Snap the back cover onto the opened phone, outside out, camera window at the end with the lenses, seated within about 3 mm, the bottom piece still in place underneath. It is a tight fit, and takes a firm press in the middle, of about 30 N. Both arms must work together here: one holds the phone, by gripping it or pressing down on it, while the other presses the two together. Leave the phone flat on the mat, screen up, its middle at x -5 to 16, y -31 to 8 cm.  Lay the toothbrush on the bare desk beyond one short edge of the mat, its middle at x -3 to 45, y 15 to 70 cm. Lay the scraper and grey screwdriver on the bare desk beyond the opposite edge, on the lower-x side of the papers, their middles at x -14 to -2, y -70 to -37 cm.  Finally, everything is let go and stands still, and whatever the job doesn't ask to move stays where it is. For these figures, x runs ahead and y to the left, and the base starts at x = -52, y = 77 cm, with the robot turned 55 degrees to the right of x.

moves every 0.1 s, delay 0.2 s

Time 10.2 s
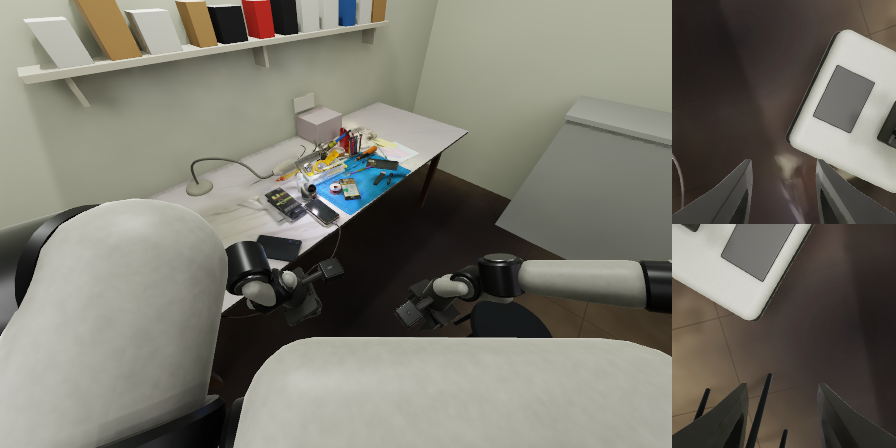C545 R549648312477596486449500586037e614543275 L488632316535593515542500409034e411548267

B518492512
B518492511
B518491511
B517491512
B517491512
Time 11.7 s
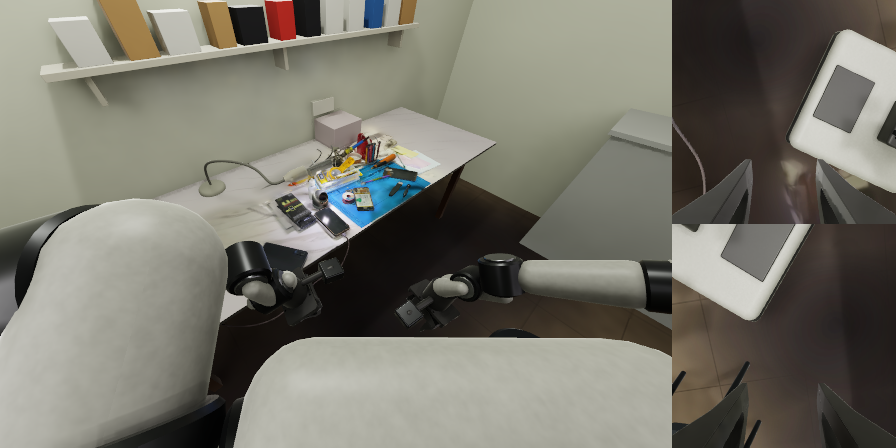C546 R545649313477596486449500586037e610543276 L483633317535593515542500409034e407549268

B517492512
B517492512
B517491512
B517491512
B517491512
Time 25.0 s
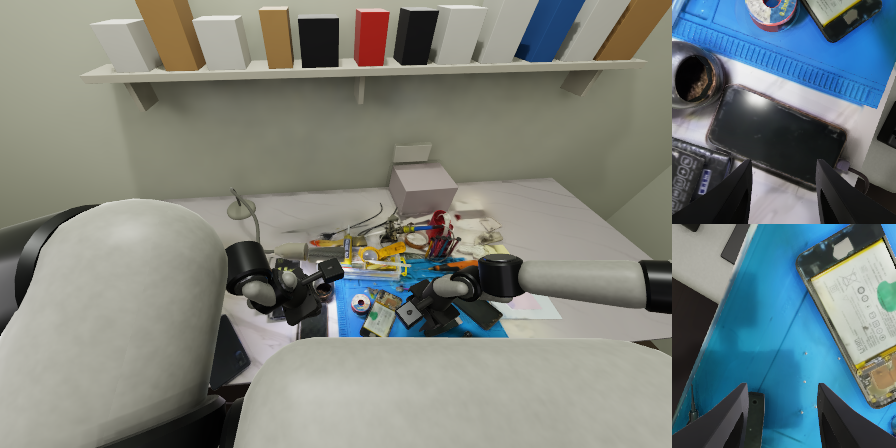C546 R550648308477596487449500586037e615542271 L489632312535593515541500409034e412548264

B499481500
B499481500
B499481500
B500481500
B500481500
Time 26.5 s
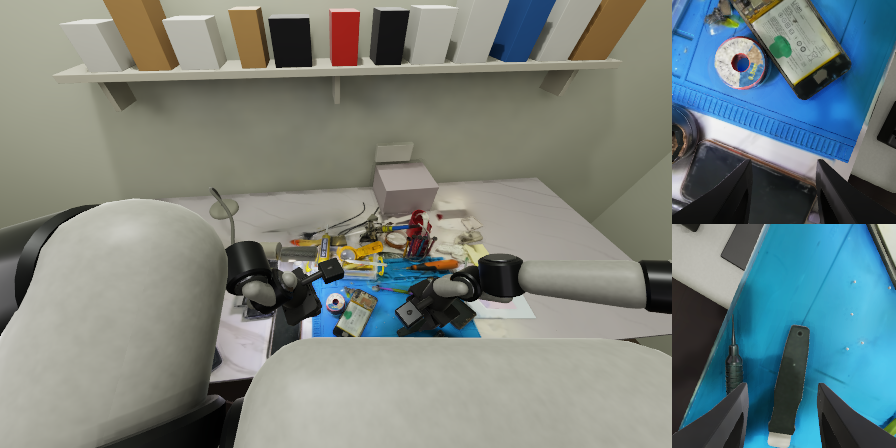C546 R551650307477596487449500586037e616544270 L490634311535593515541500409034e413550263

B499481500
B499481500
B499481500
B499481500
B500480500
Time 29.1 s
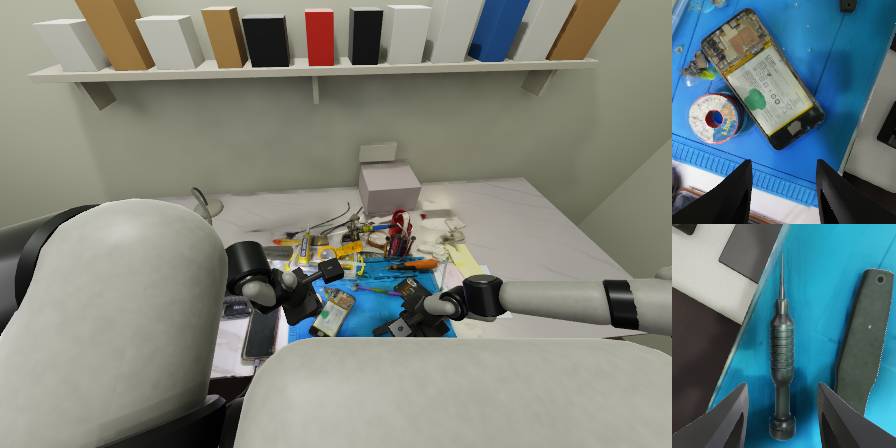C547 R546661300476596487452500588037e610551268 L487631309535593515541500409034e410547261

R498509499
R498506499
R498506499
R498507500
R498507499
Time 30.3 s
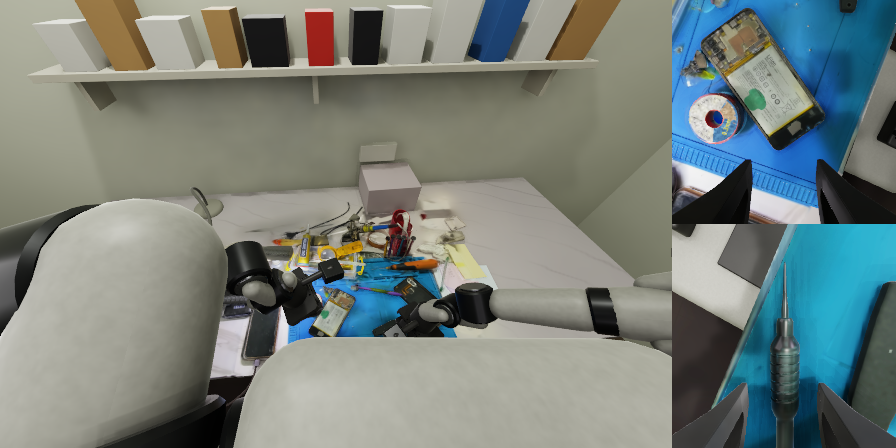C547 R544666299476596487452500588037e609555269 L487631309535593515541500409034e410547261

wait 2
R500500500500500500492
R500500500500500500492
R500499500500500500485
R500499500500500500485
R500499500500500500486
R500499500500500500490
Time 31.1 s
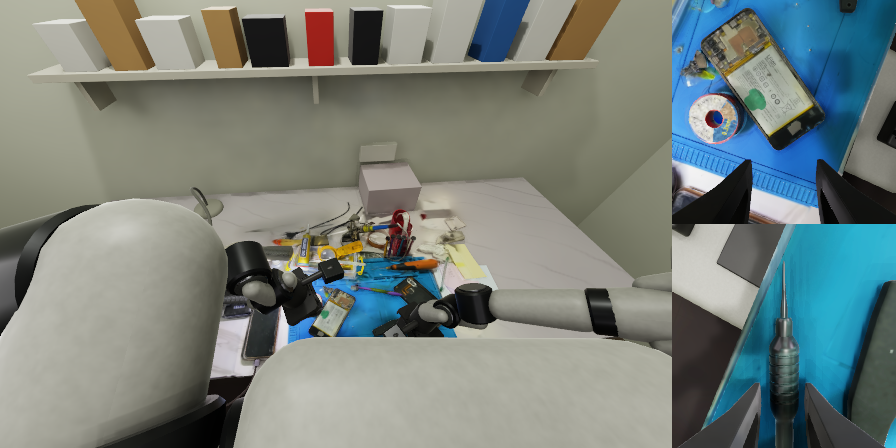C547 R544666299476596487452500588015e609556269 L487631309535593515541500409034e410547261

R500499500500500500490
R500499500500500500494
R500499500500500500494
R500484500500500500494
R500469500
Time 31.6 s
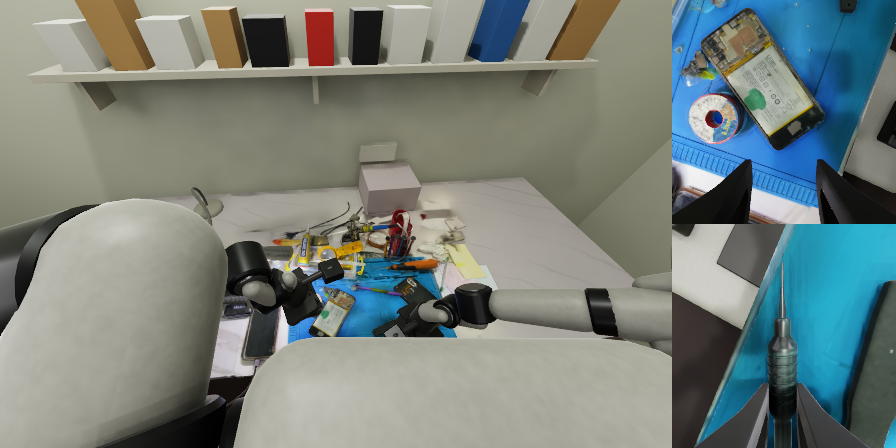C547 R544666299476596487452500588014e609554268 L487631309535593515541500409034e410547261

R500466500
R517475504500506499490 Le502489505
R530481502499511499490 Le503487506
R533484502499512499490 L500498506
R533489506500512500490 L504497504
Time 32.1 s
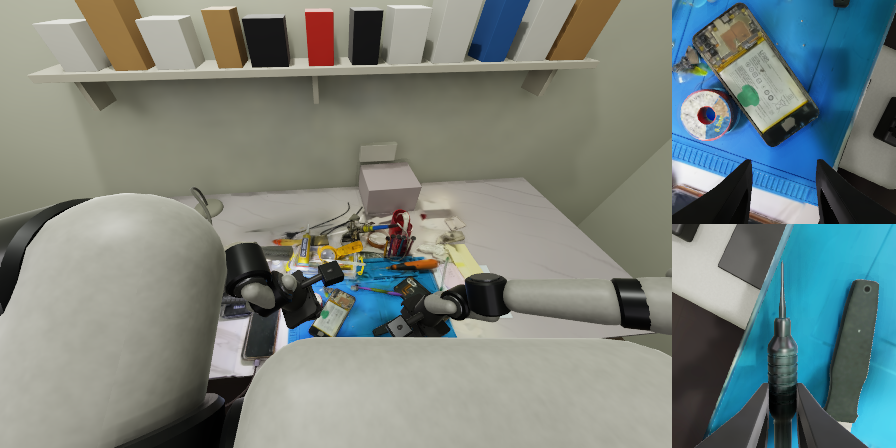C547 R548655299475596488458501591014e612547266 L486632307533593513541498409034e410545262

R533494506500513500490 L505500497
R534498504500513500490 L502501497e504487507
R535499503499514500490 L502499500e504485508
R537500502499515500490 L499496505
R535500501499513500490 L500498503
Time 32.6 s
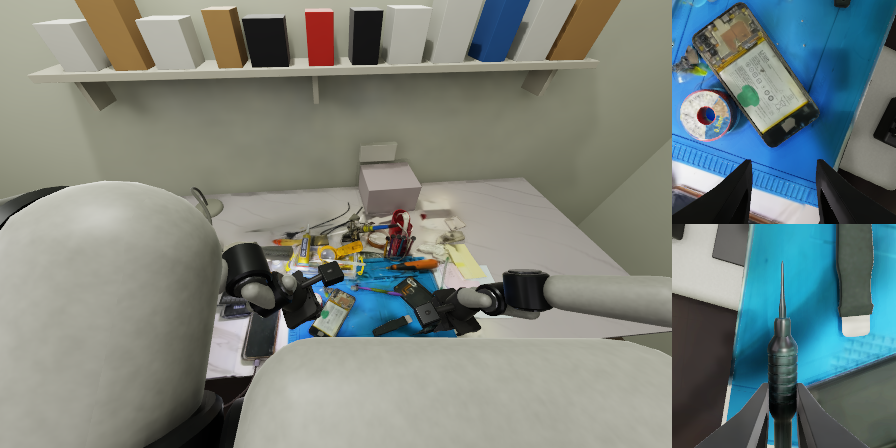C547 R564652303474596495479499598014e616538260 L487632307534593513540498409034e411542263

R535500501499513500490 L500502496
R535500502499514500490 L501501496e504488505
R534500502499513500490 Le504487506
R535500502499514500490 L499497504
R535499503500515500490 L499499502
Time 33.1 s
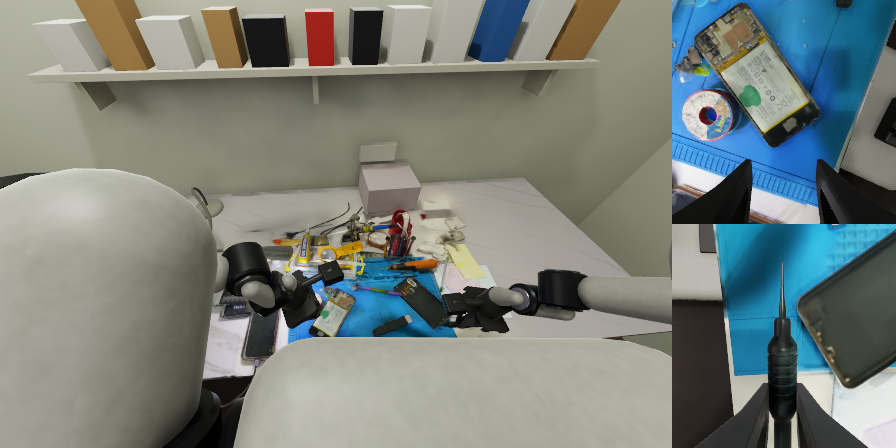C547 R582652305473596501503500600014e617534256 L487632307534593514540499409034e412540265

R534499503500513500490 L500501497
R534500502499513500490 L511505506500504502500
R535500502499514501490 L523508515500509505500e518514532
R533499502500513500490 L531507516499511504500e522516537
R534499502500513500490 L532505518499512504500
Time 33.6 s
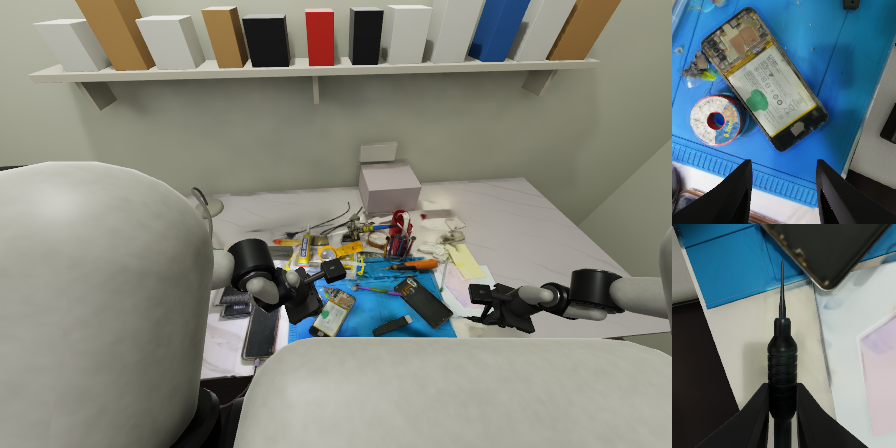C547 R598652308474596507526501596014e618532254 L490633311532594514536501407034e415542270

R534499503500514501490 L530507519500512505500
R535499503500514500490 L529507519500511505500
R534500502499514500490 L530506517499511505500
R533500503500514501490 L530507518499512505500
R532499503500513501490 L529507516500512505500
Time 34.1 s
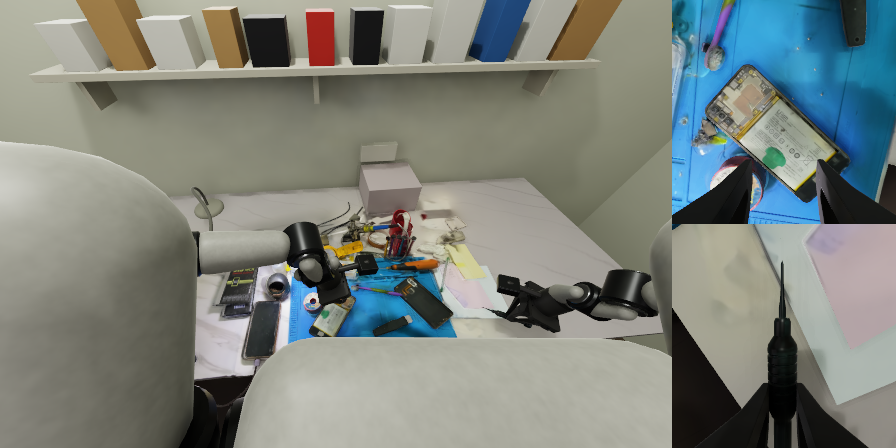C547 R616652310477596513549500587014e619532253 L505637321526596507518502402034e428550286

R530500502499512501490 L528507516500512505500
R532500502499513501490 L528508517499512506500
R530500503500513501490 L528507518500511505500
R527502503500513502490 L529506516500511505500
R525503503499512502490 L526507513500511505500
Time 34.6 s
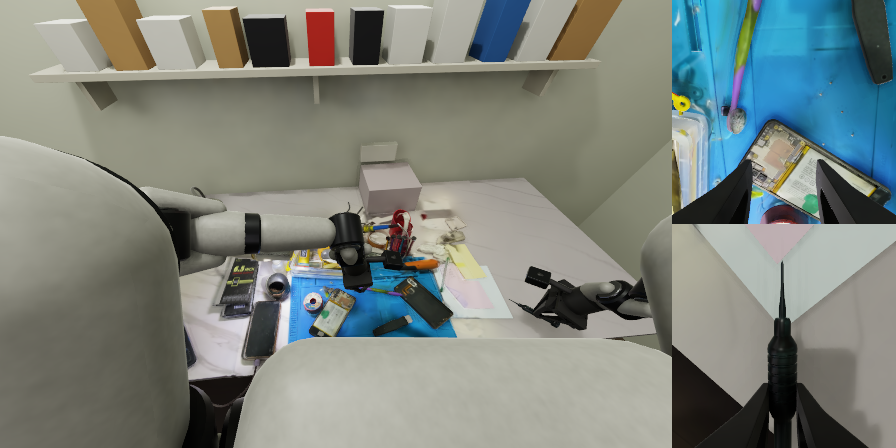C547 R635652312482597518568499573014e619534254 L519642330518598502500502400034e445552297

R523502503499510501490 L522506513500510504500
R516501502500508501490 L517504510500508503500
R508507502500505502490 L510507507500505503500
R503512502499503502490 L506509503500504502500
R499512502499503502490 L503510501500503502500
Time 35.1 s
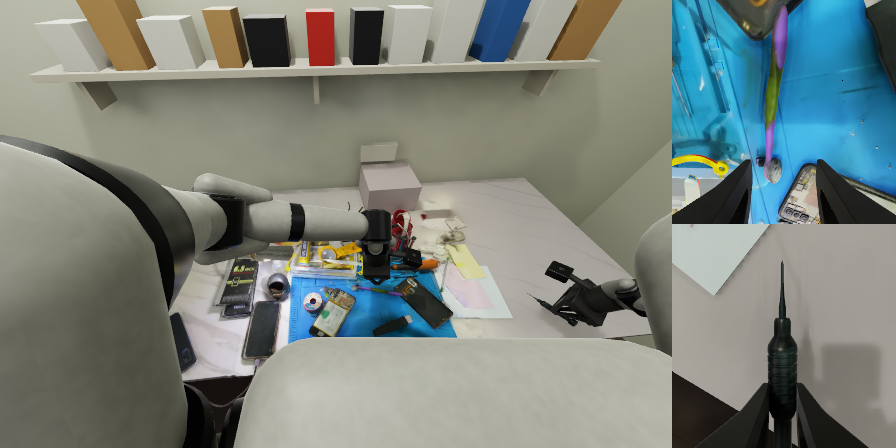C547 R646653314485597521579499561014e619538256 L530645336513599499487501401034e459552302

R497510501 L501509500500503502500
R500507501 L502508498499503502500
R502506501500502501490 L502507499
R501507501 L502507500
R500508501 L502508499500502501500
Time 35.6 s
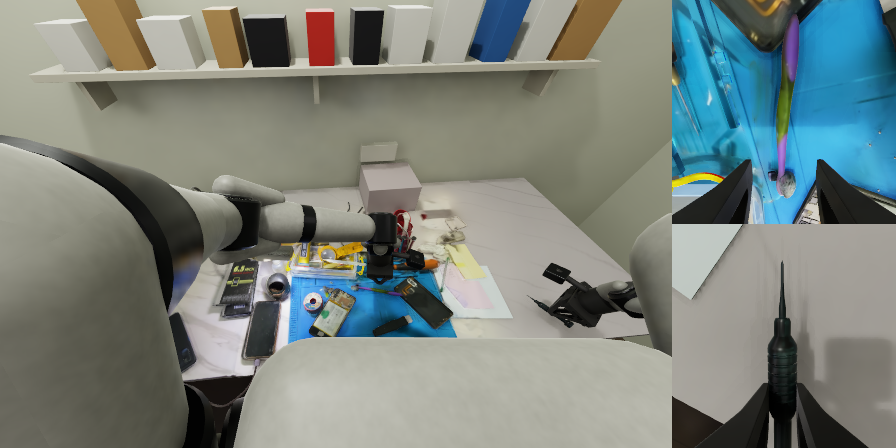C547 R647658315485596522581500558014e618543258 L532649338512599500484501401034e463554303

R499505500499501501490 L501506499
R498502500 L499503498
L498502498
L497502498
L497502498
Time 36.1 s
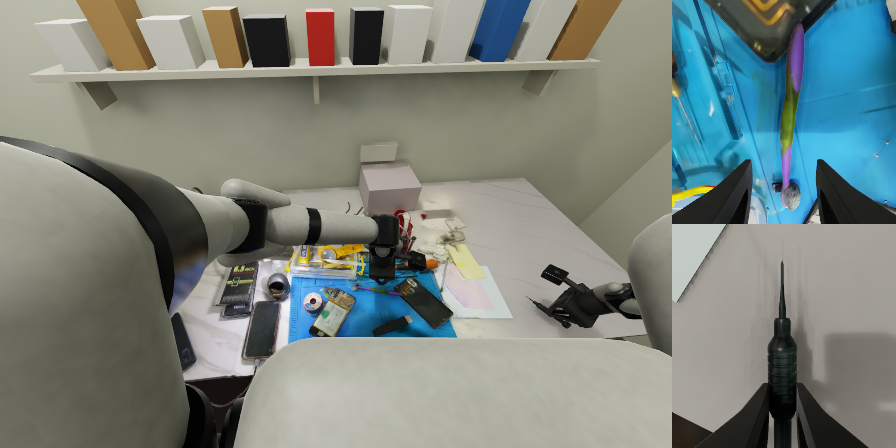C547 R648660316485596522582500557014e618546258 L533650338512599500484502401034e465555303

L497502498
hold
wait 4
R503507501 L502511500500502501500
R506514502 L505521501500503501500
R504518500 L507523498499503500500
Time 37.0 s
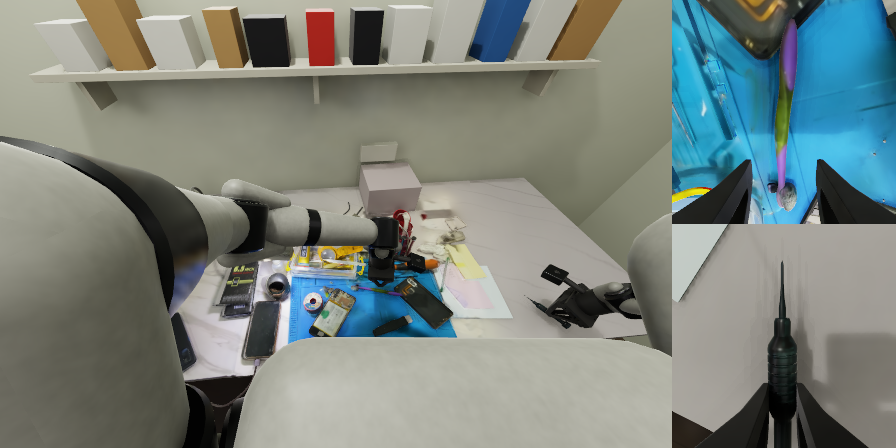C547 R649660316485596522582500557014e617547259 L532652338510599500481502402034e466556303

R497515498 L506519495
R496509500 L504514497
R499504501 L503512498
R500502501 L502509499
R499503499 L503507499
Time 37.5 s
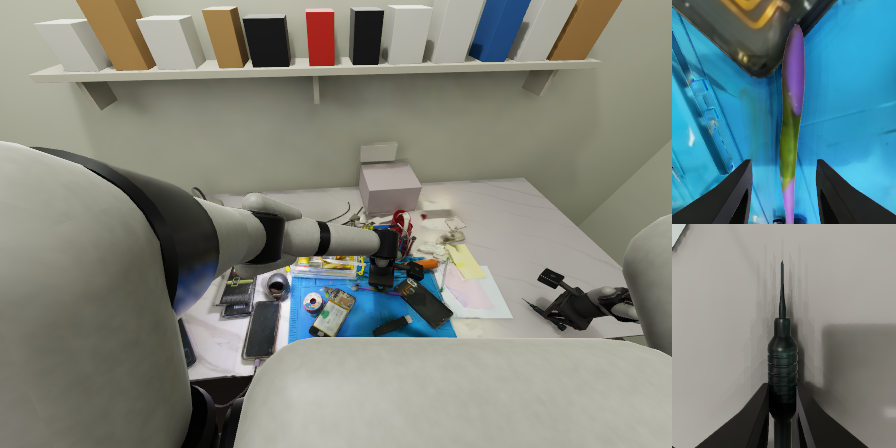C547 R650666316484596522582501557014e616553261 L534662338510600499479501402034e470560302

R498503499 L502505500
L502506499
L502507499
L502507499
R500500499500499500514 L502503500
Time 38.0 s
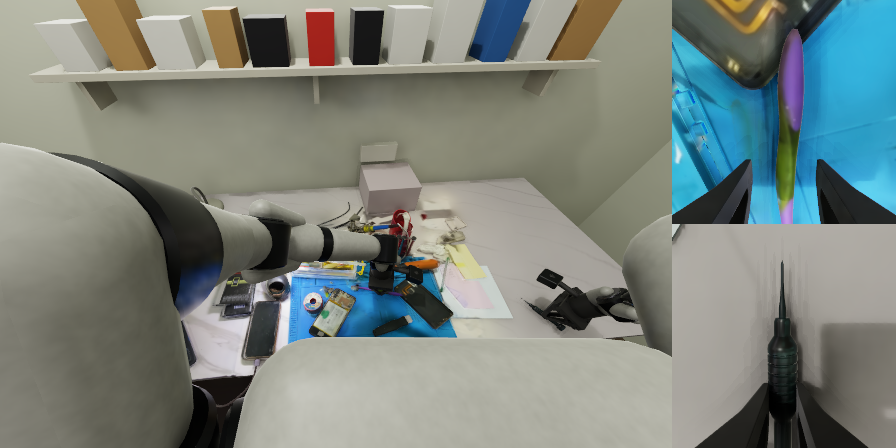C547 R650667316484596522582501557014e616554261 L534666337509600498478500402034e472562301

R500500499500499500514
R499500499500500500512
hold
hold
hold
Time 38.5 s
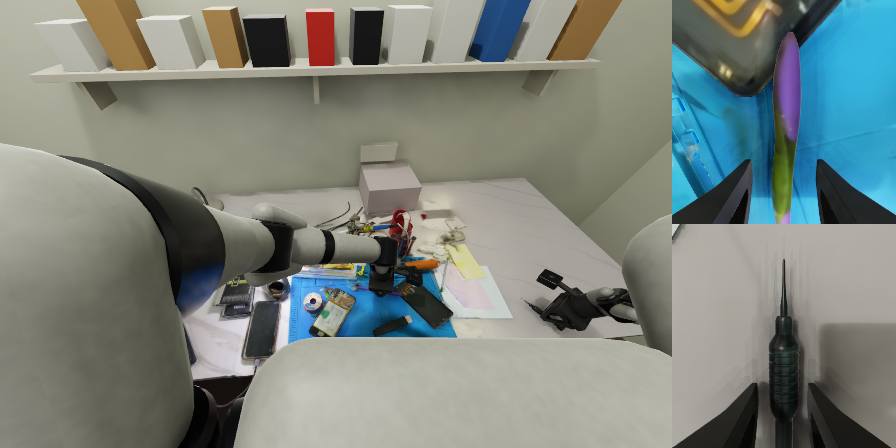C547 R650667316484596521582501557026e616554261 L534667337510600498478500402034e473563301

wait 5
L500499500500500500492
L500499500500500500492
L500499500500500500485
L500499500500500500485
L500499500500500500487
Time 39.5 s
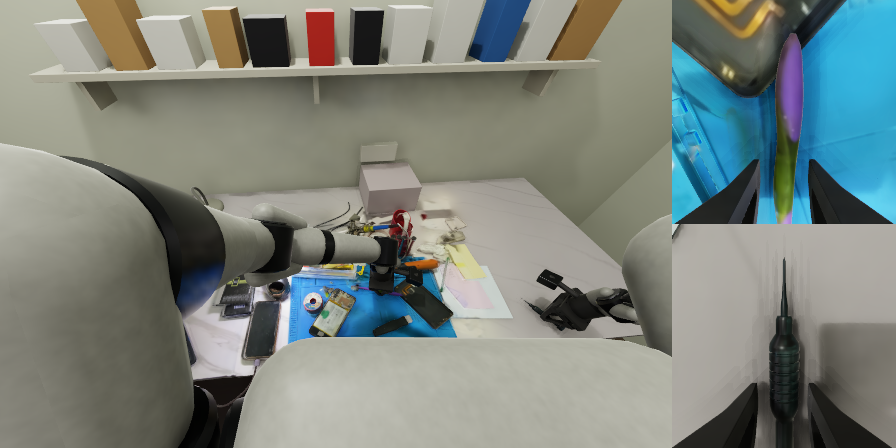C547 R650667316484596521582501557026e615554261 L534667337510600498478500402020e473563301

L500499500500500500491
L500499500500500500492
L500499500500500500495
L500499500500500500495
L500484500
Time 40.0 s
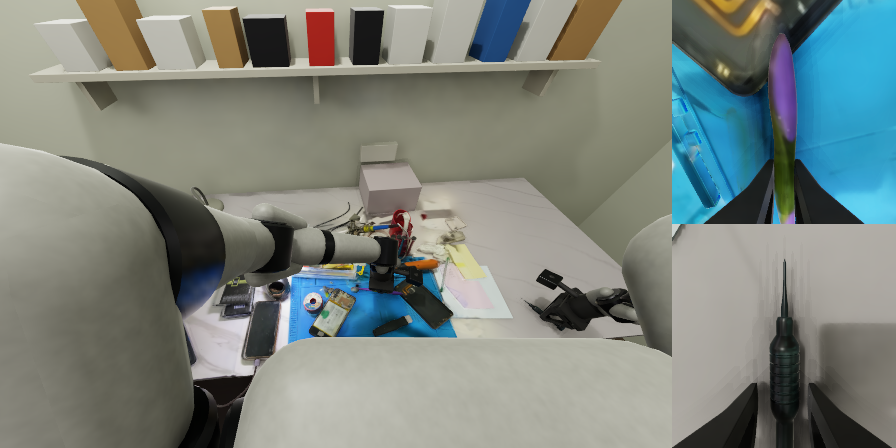C547 R649667316484596522582501557026e616554261 L534667337510600498478500402010e472562301

L500469500
L498467501
R501486500 L477479497500501502490
R500473500 L463486487499502502490
R506465501 L458487485499502503490
R500464506502496497500 L458492488500502502490
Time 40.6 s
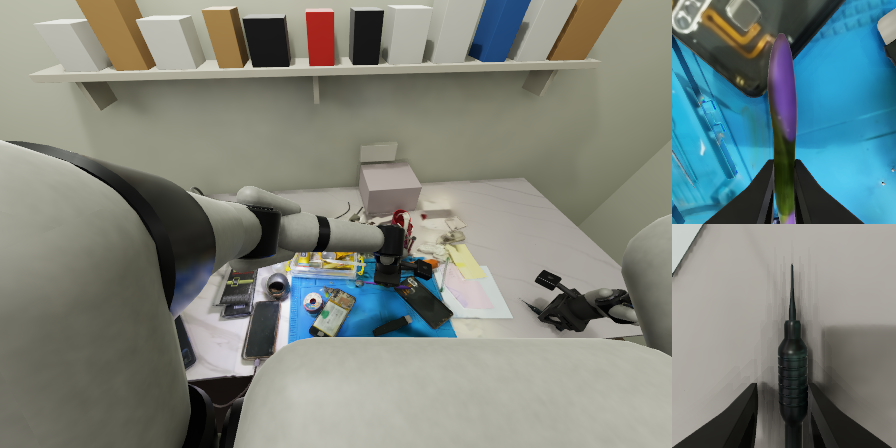C547 R646665314482596520582504558026e616550259 L534654333513599498474501404010e465556302

R486471504501492498500 L459497487500503502490
R476478500500491499500 L457502482499503502490
R485484501500494499500 L468501488
R485489502501492499500 L470500489500502501490
R479492500501490498500 L468499485500504500490
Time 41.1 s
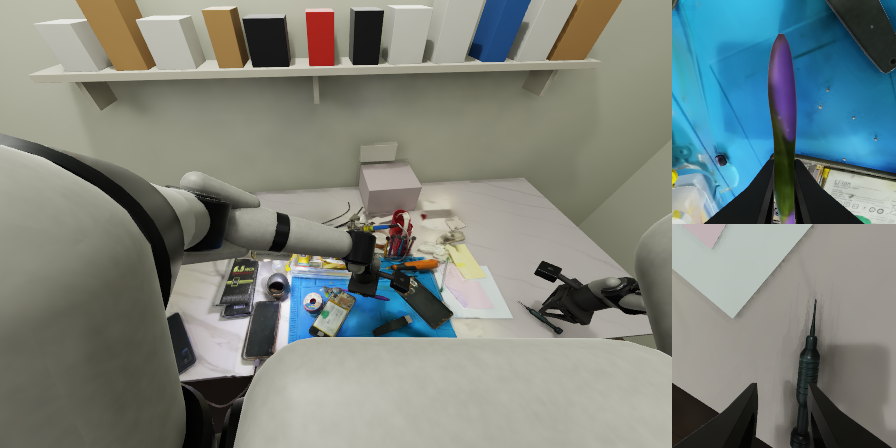C547 R637654315479596519575503566026e619538256 L517653326510599497468500405010e451549300

R468494499500488499500 L460500481499504501490
R478494502500491499500 L467501490
R480493503501491499507 L469499491501502501490
R477493501501489498507 L469498485501505500490
R469495499500487499500 L460500482500504502490
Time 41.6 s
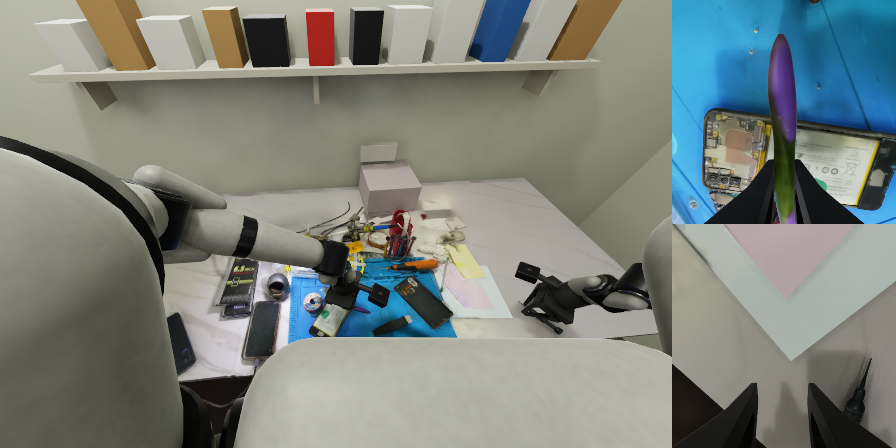C547 R625652315478596516563502577029e619534255 L506652319511599496461501408010e442544296

R479495502501491499500 L468500490
R480494503501492499500 L470498492501502501490e482489486
R475495501501490498500 L467497489500504500490
R467495501501487499500 L457499485499503501490
R479495503501491499500 L466500490
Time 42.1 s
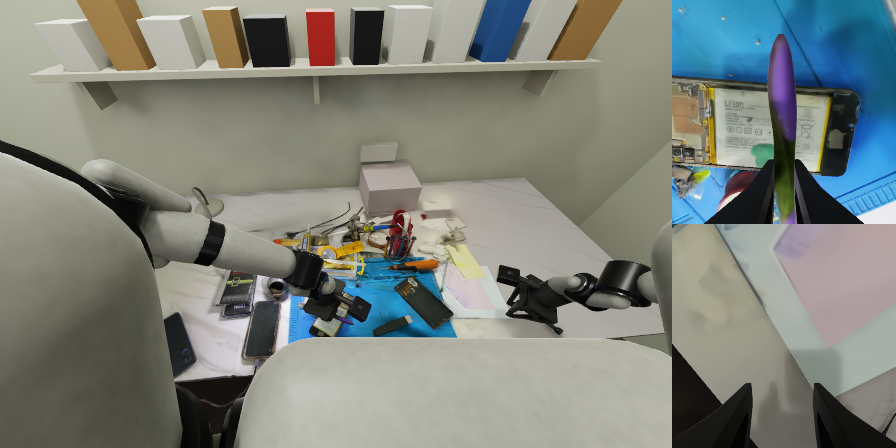C547 R610651313475596511548502588032e618532254 L493653312511599496453501412010e434538291

R480495503501492499505 L470498494501502501490
R472495502501489499505 L468497494501505500490
R463496501500486500500 L457498492500504502490
R475496503500491500500 L466498494
R477496503501491500500 L465498499501501502490
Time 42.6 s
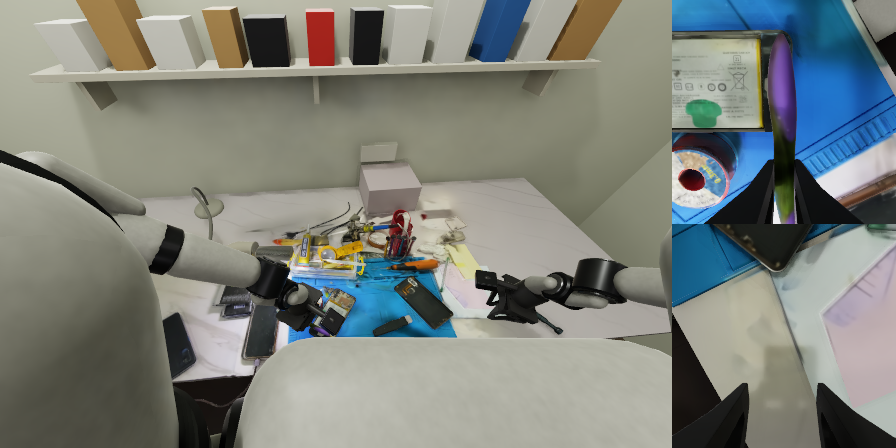C547 R596650312474596507531501595036e618532255 L478653306511599494446501416010e428532284

R473496501501489499500 L462498499501504500490
R464496500500487500500 L452499498500503502490
R474496502500490500500 L463499499
R477496503500491499505 L467498499501502501490
R473496501500489499505 L463498497501504500490
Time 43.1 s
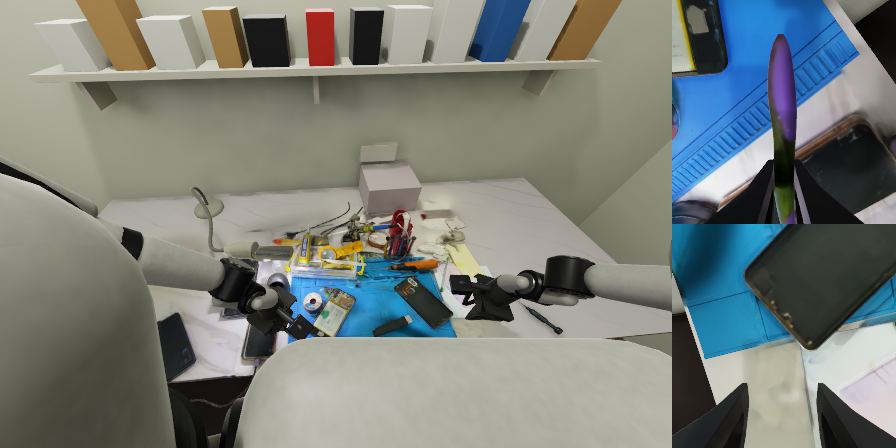C547 R581649312472596503515501599036e617534257 L462653305509599494442500419010e423527279

R463495500500487501500 L451499497500503502490
R474496502501491500500 L464498498e491496486
R477496503501491499500 L468497498500501502490e491497486
R473496502501488499500 L463498496500503501490
R463495501501486500500 L456501491499503501490
